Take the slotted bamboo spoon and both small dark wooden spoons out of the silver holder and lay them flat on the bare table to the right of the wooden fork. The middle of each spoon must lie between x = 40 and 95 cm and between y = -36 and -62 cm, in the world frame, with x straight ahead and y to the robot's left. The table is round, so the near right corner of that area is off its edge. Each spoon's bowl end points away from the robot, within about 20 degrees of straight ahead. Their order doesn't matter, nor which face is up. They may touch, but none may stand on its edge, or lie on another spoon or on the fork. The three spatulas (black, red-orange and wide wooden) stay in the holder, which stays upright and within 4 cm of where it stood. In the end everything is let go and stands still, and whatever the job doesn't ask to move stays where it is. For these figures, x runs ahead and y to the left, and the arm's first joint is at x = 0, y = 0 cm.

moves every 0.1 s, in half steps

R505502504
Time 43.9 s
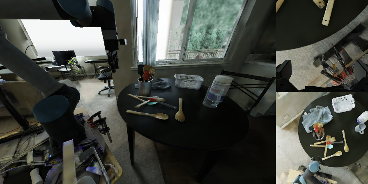C527 R465533384501600501502501400085

R519506514502494496500
R541512530504488492500
R567520551507478488500
R592530574509470485500
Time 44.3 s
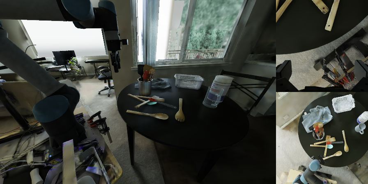C527 R468534386504600502505502400085

R613540595510460479500
R629548616512454475500
R639558634513448470500
R641566649516444466500
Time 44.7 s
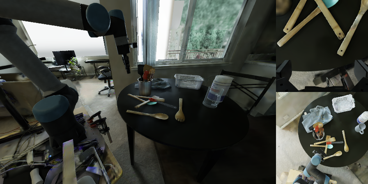C527 R484539399514599509525505403085

R636574659515440464500
R627582667515438461500
R614586669513438462500
R599590667513438462500
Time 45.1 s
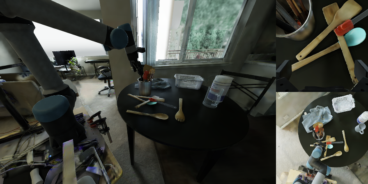C527 R499547416524595519546506411085

R581588660512442463500
R565586649512446463500
R549580636510452467500
R536570616509458470500
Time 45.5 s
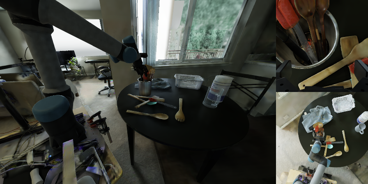C527 R509557435533590530566501425085

R523560593506466477500
R514544568505474482500
R507530543502484489500
R502520525501490494500
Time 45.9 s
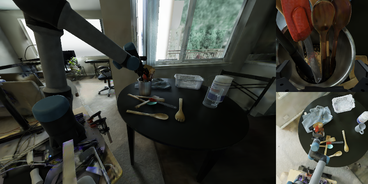C527 R512563446537585537576496435085

R500512514501494497500
R498508508
R498506504
R498504504
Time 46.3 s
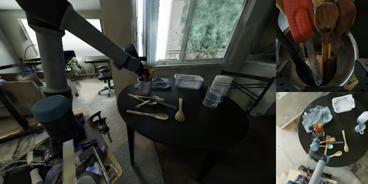C527 R512564447537585538577495436085

R498504501
R498504501
hold
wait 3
R507508503505500497460
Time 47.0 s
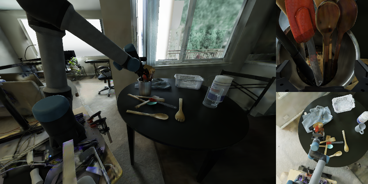C527 R512565448537585539577495436085

R513518506509500492460
R513520506509500492460
R519526507512500490490
R520528508512500490460
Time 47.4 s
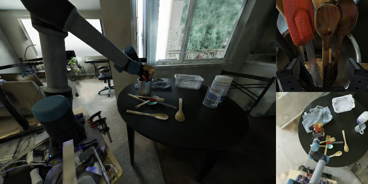C527 R514567449540582542577495436057

R519526507512502492460
R520528508513502491465
R518528510513502491469
R519526511513500491472
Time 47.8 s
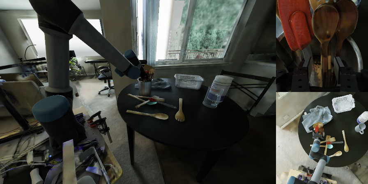C527 R516570450543578546577495436026

R514522507510500493483
R514520507508500494495
R513520506508500494500
R514520507508502494500
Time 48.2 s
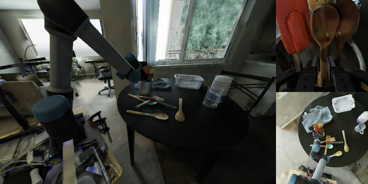C527 R518572452545574549577496436015

R512518507508502494500
R511516505507502496500
R511516505
R509514503
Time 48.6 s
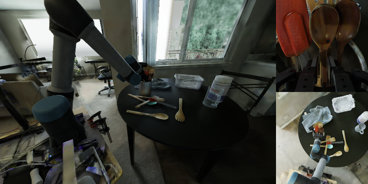C527 R519574453547572551577496436015

R509514503
R509512503
R509510506
R509508506
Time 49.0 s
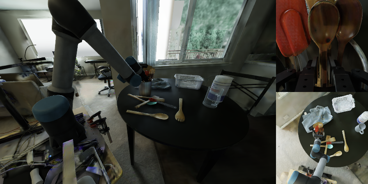C527 R519575453547572552577496436015

R509506506
R508506504
R508504504
R508504504
